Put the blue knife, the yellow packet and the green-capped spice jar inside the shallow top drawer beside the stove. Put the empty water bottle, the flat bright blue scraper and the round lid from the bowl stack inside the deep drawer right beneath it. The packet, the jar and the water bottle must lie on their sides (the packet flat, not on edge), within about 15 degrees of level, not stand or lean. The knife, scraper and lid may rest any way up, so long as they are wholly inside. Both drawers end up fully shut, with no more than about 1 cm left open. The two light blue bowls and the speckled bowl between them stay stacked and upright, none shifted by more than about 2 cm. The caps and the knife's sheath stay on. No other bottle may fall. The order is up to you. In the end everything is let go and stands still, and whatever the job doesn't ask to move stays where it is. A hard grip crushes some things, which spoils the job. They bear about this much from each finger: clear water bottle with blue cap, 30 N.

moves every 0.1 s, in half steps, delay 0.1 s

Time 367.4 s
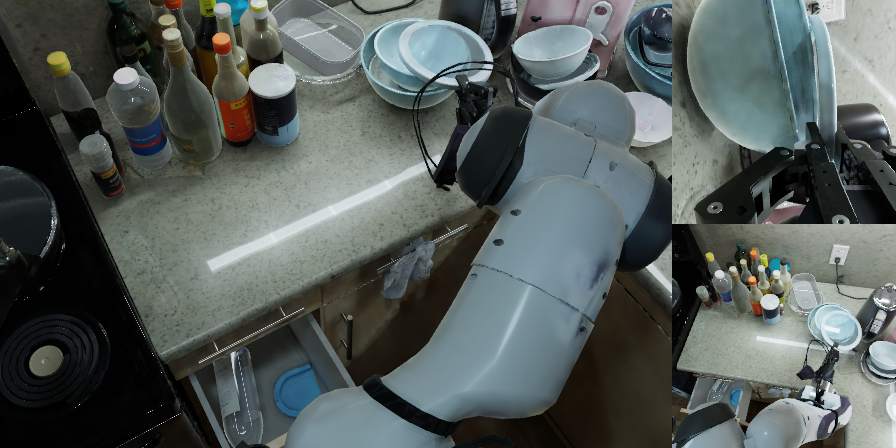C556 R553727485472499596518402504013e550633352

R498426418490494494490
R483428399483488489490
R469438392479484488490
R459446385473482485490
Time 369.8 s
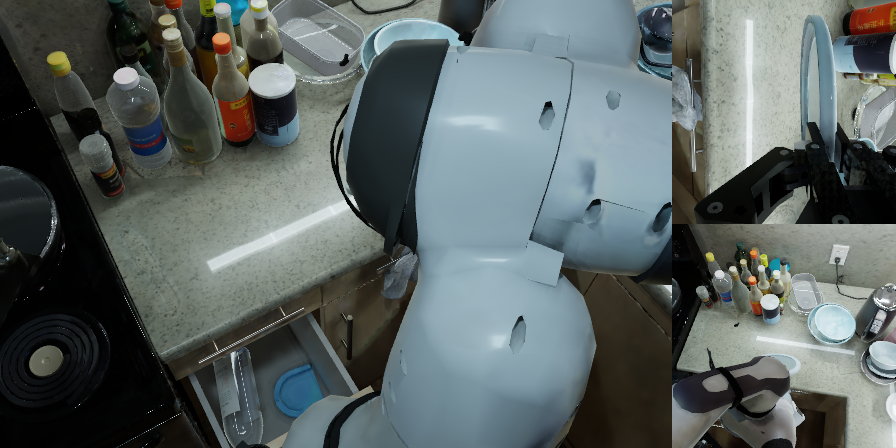C556 R526704415455575548458434563013e521572311

R450510414467486485490
R448516411465484484490
R455516423469486486490
R451524421469486486490
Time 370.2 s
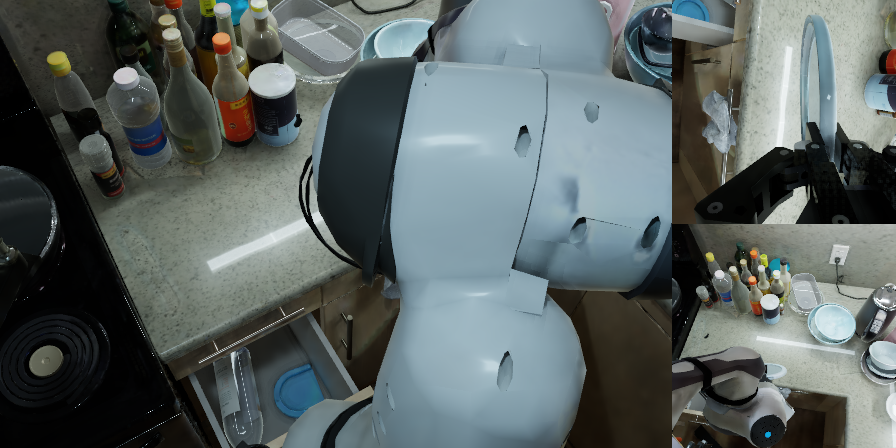C556 R519707405457584532447447567013e517570308

R449530420468484483490
R456528430472486485490
R453532428470486484490
R451536427468484483490
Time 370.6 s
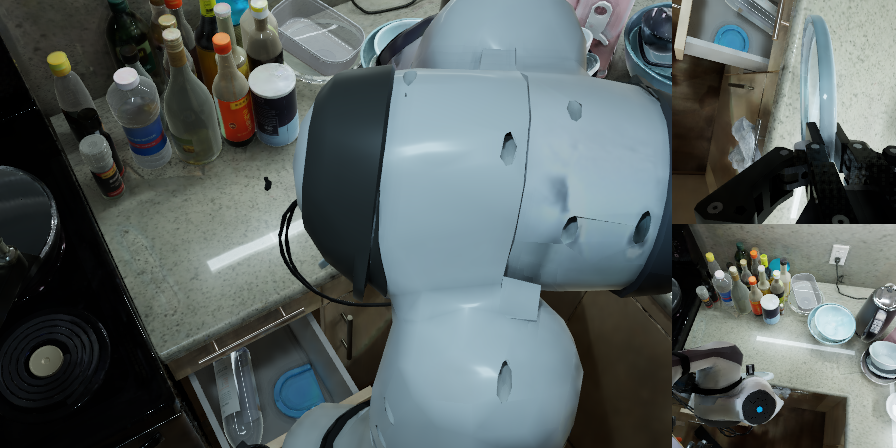C556 R512711397460590516437461567013e515570307

R457532434470488484490
R452538430467486485490
R449544427463484484490
R455542433466486487490
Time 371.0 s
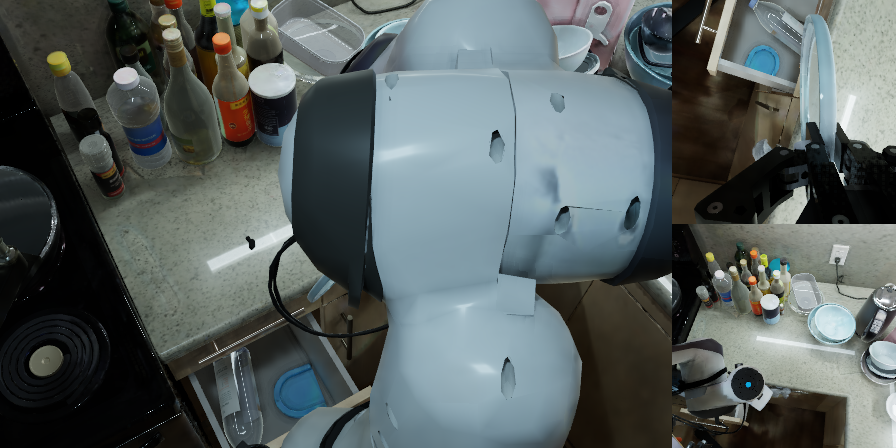C556 R504716389467594501428474565013e513570308

R451544432465484486490
R450546429463484486490
R457540438466486487490
R454540441465486486490
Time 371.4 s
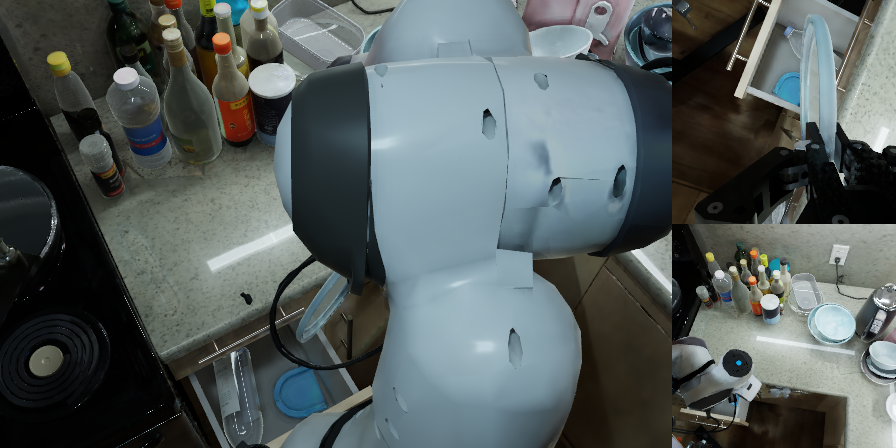C556 R498721381474596487422487561013e512571311

R457538445465486486490
R460536448465486486490
R472526461472492489490
R479524466476494489490
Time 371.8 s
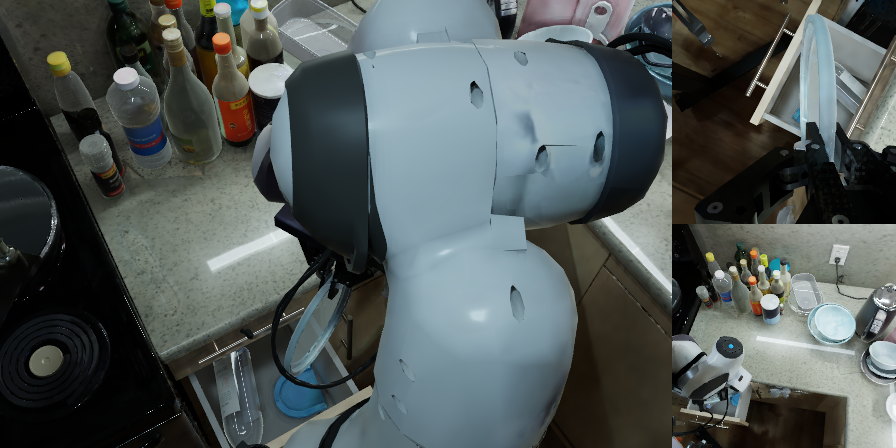C556 R490727373481594472416499554013e511574317

R484520468478494489490
R489516468478494489490
R488514470480494490490
R491512473483496489490
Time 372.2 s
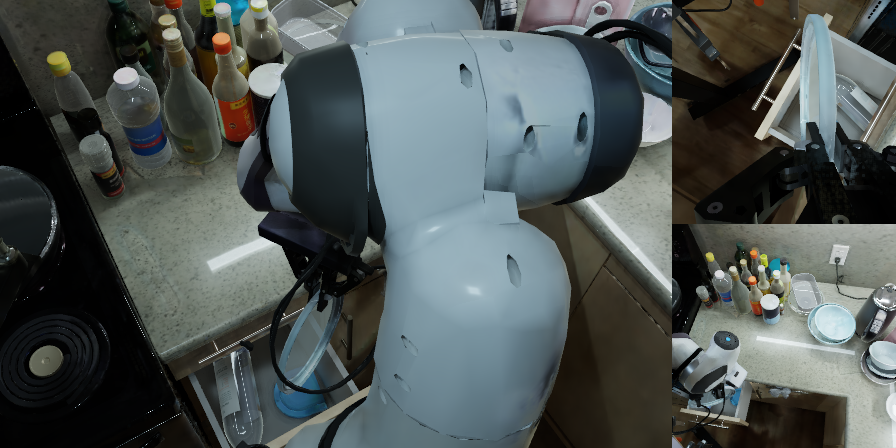C556 R486730369485592463413506550013e511576322

R494510476483496489490
R496508477483496489490
R496508477483496489490
R498508478485498490490
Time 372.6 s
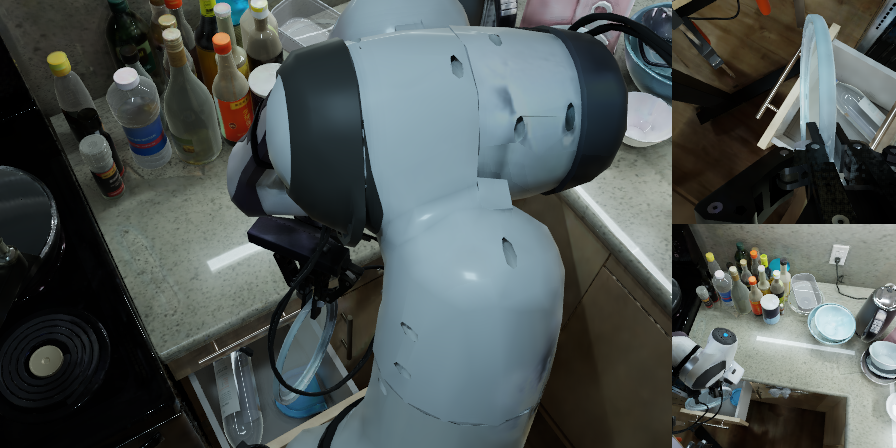C556 R484732367488590459412510546013e510578325

R501504481487500491490
R506502485488500491490
R509498487490500492490
R511496489490500492490
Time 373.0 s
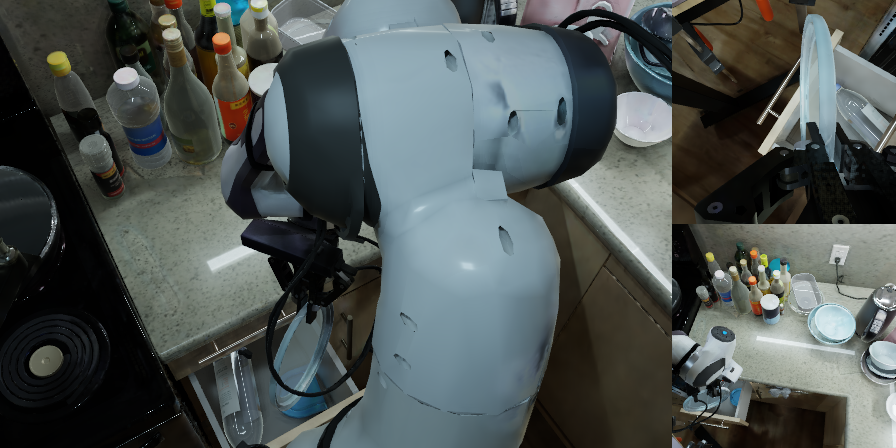C556 R482733366490589456412512545013e509579327

R511496487492502493490
R511496487492502493490
R510498491494502493490
R508500495496500494490
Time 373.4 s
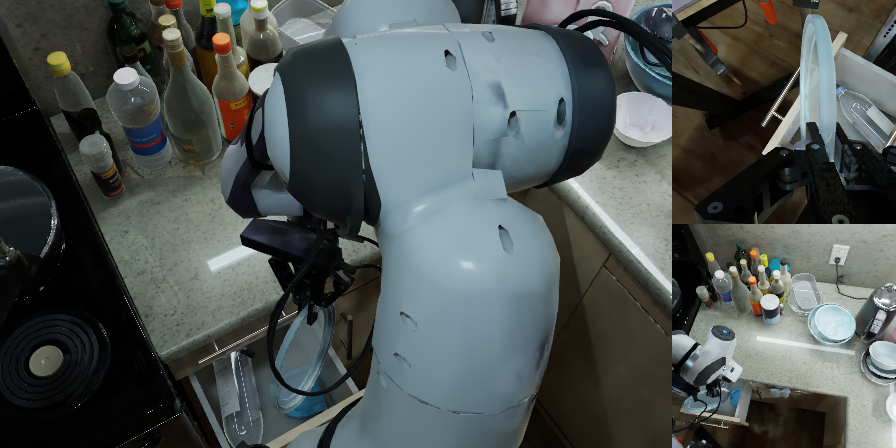C556 R483733365491589454412514545013e509579327

R505500498
hold
hold
hold
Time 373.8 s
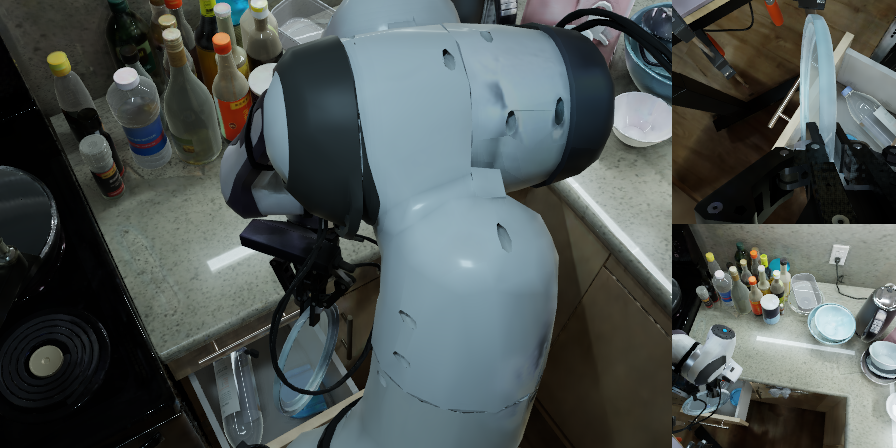C556 R483733365493588453412517545013e509579327

hold
R496530505508500507490
R493560508516500515490
R490576509521500519490
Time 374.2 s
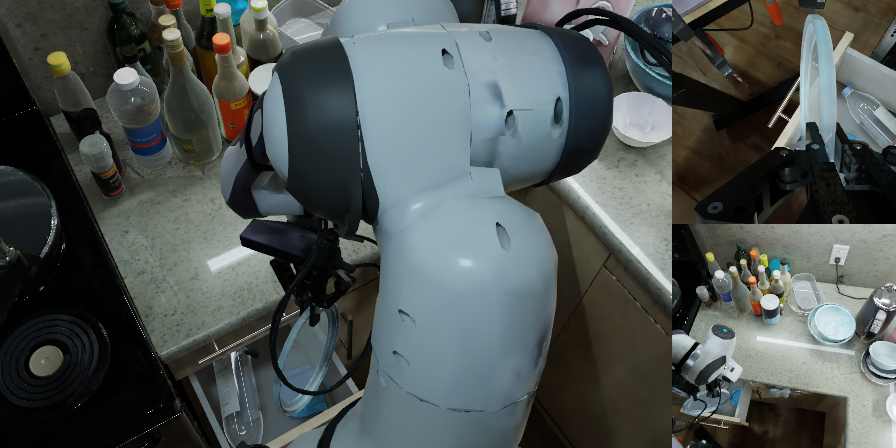C556 R483734365493589454412516545013e509580328

R488594504523500524490
R488600504526502527490
R490592505527502525490
R490592505527502525490
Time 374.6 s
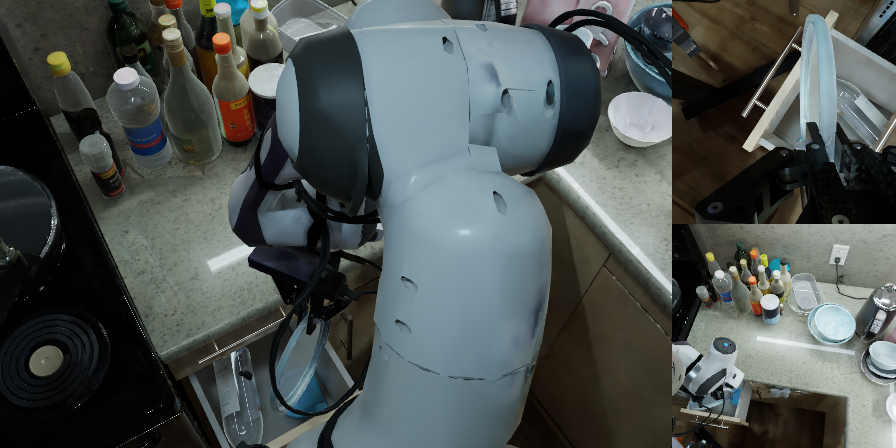C556 R482747367485592464411504546013e511586335

R486592508529502526490
R486582508527502525490
R486586508529502526490
R486590509529502526490
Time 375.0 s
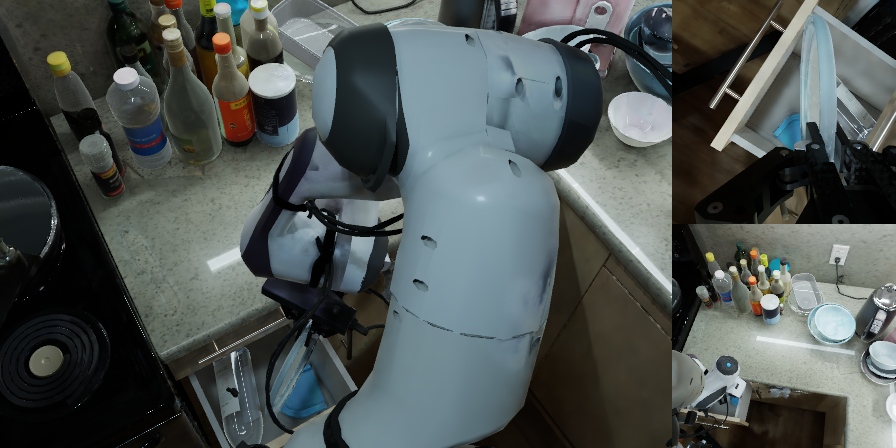C556 R480759368477593473412491546013e516594343

R487584510527502523490
R487588512528498522490
R484590520531494519490
R482584523530494516490
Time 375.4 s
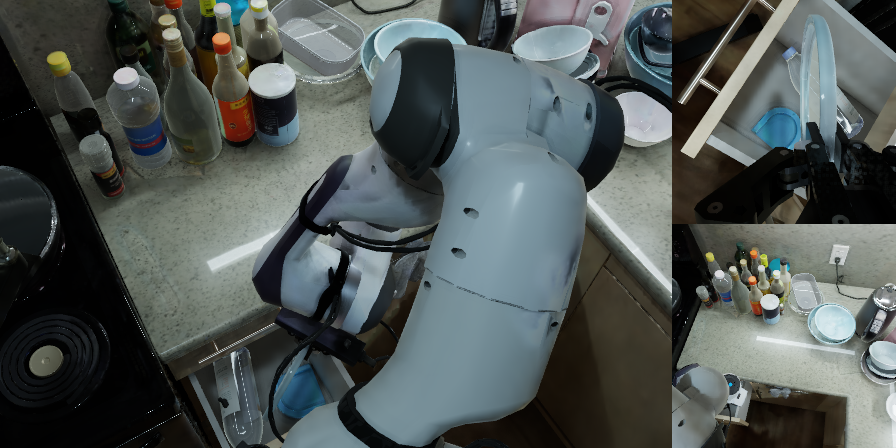C556 R479771368467593483413477544013e528608352

R482588523531486508490
R484590526534480500490
R486578525532478495490
R491582522532474489490
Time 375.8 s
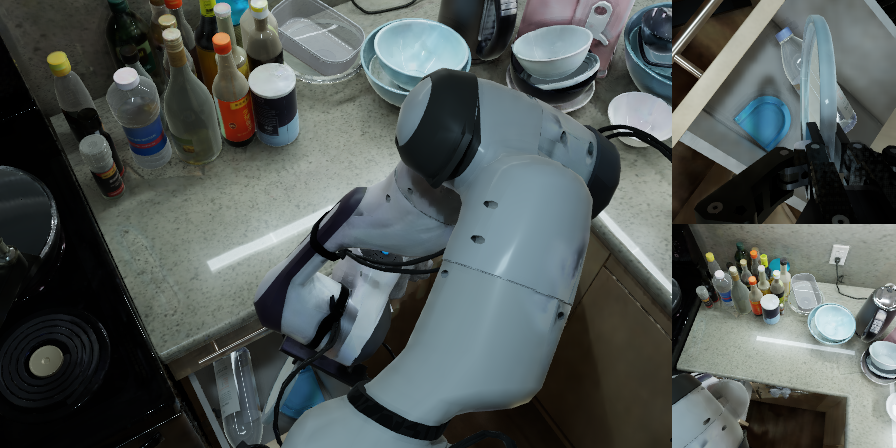C556 R477784369464593493412468536013e534625357

R493588523534470485490
R498572523529472486490
R498578523528468483490
R500578523527464480490
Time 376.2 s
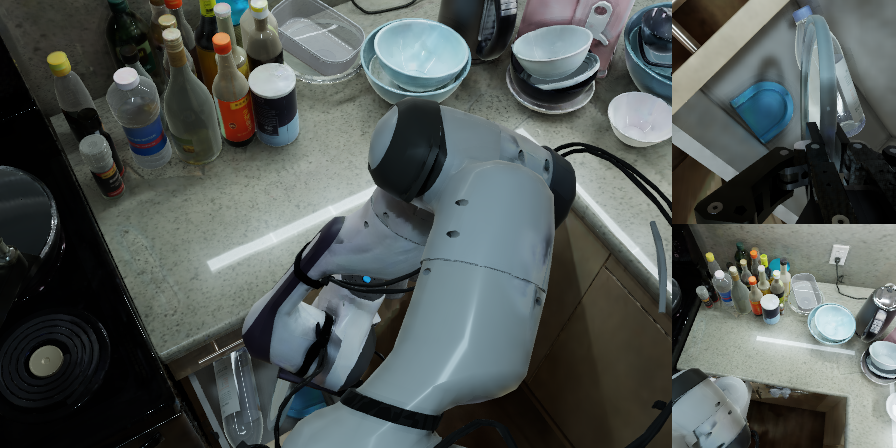C556 R475798370469595500407470519013e527639362

R501562524522470483490
R500558522520470482490
R502550522515470482490
R507544522515472484490
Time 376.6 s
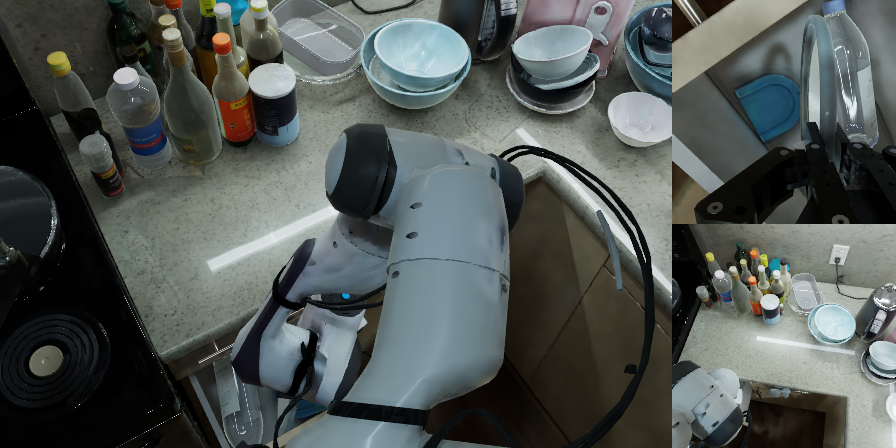C556 R474809371476597502403476502013e516648364

R507536520512476485490
R508530518509480487490
R509524516509484488490
R508518514508486490490
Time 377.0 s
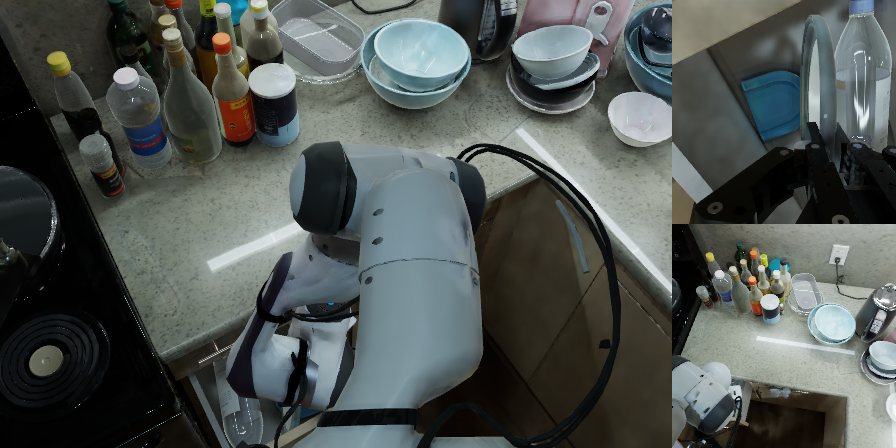C556 R474815372482598503402482490013e507652364

R506516511506488490490
R506516511505488491490
R507516509505488491490
R507510509505490493490
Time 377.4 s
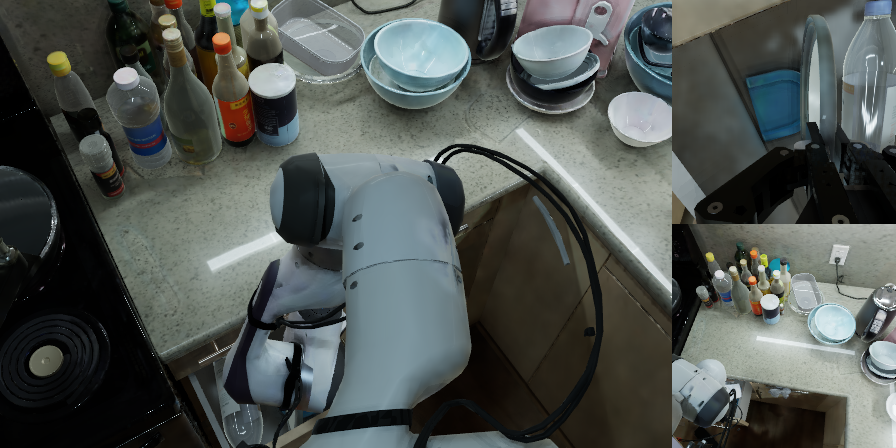C556 R474818372485599504402486484012e502654363

R507504509505494493490
R510502508504496495490
R510500508504498495514
R510500506503498497512
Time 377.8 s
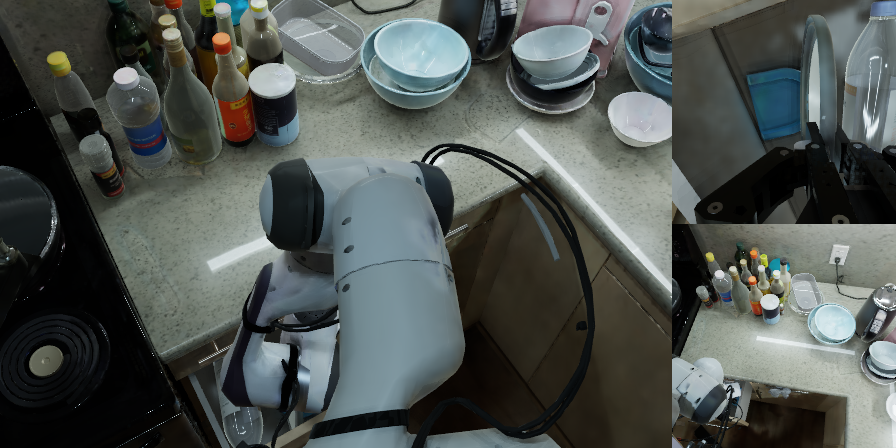C556 R474819373487599504403488481012e500655363

R510500506503500497512
R509500505
R505498504
R499496502
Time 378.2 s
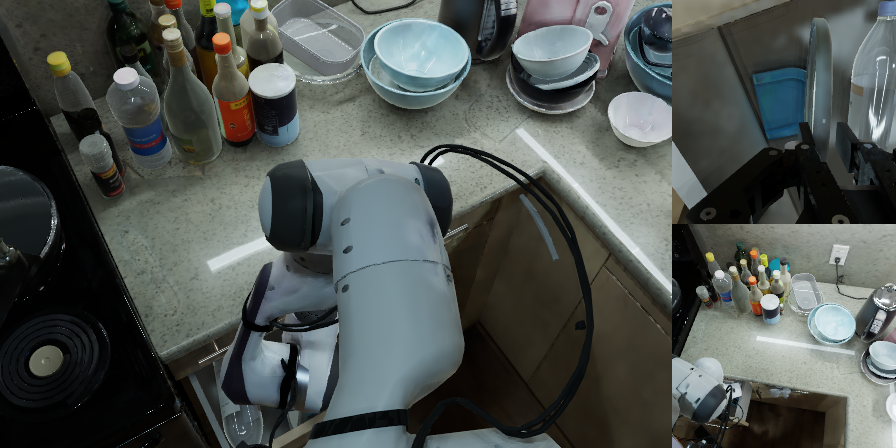C556 R475820373488599504403489480025e499656363

R497496501
R496496500
R496496500
R496496499
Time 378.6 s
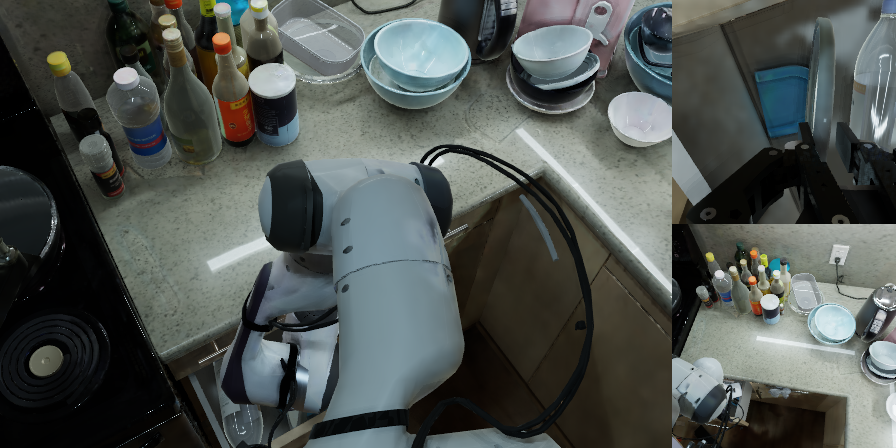C556 R475820374488599505403490480025e499656363

R497496497
R499498497
R501498496
R501498496
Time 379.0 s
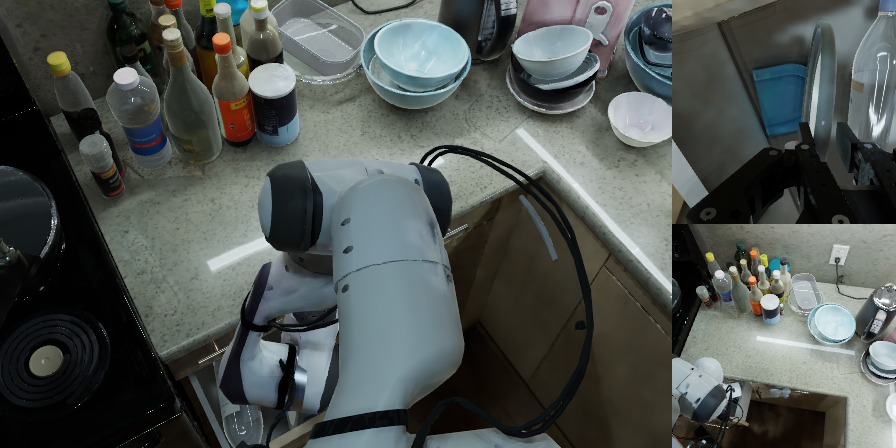C556 R475820374488599506403489480025e499656363

R501498496
hold
hold
hold
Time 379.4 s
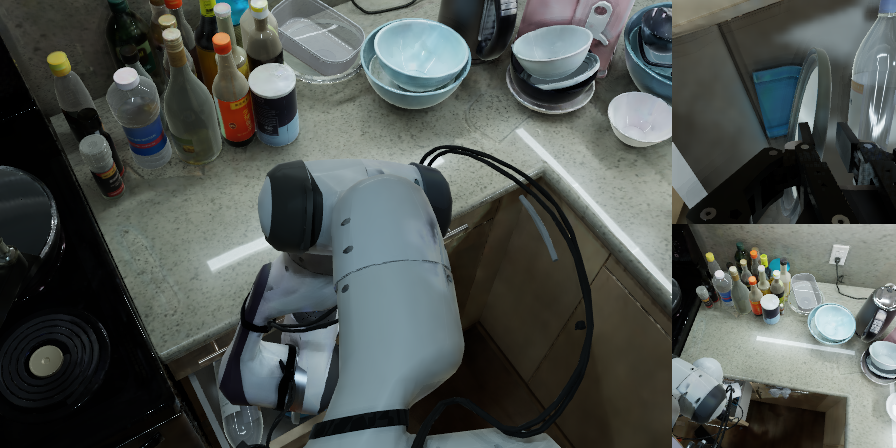C556 R475820374488599506403490480025e499656363

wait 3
R504480501
R504462500
R505440498497512507500
R505422498494524515500
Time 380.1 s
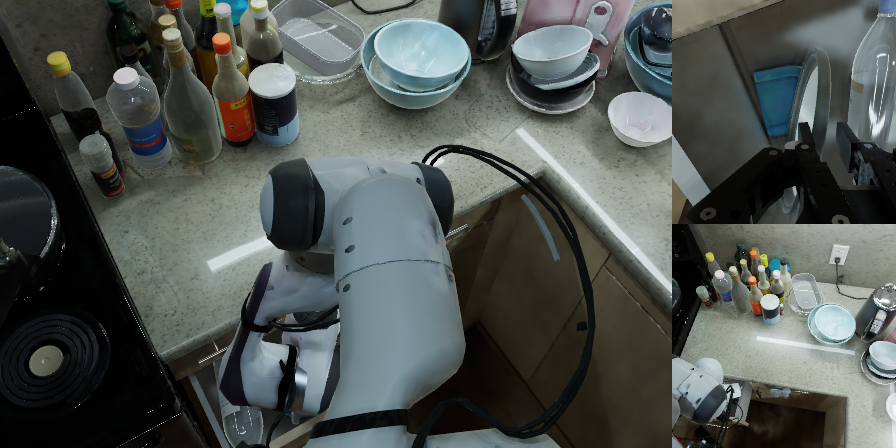C556 R475818373488599506402489481025e501655363

R505412498491534522500
R510408495492542527500
R515408489488546525500
R517408483484546526500
